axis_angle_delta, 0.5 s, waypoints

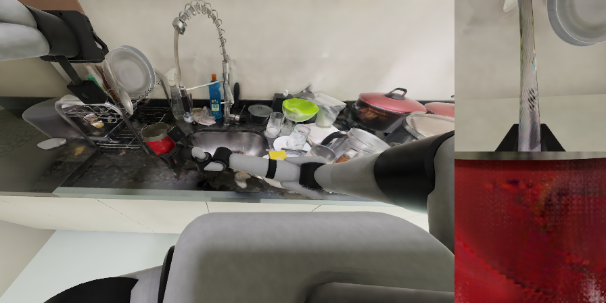R 425 298 96, 33 93 -15, 94 -34 0, 80. L 445 352 414, 96 8 -27, -8 100 0, 13. Base. Camera 64 58 461, 69 0 -72, -1 -100 0

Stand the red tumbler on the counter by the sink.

right position: 0.2 5.5 -1.6; rotation: 0.78 -0.47 -0.42 2.1; gripper: 4.0
left position: 0.0 0.0 0.0; gripper: 0.0
base: 0.0 0.0 0.1
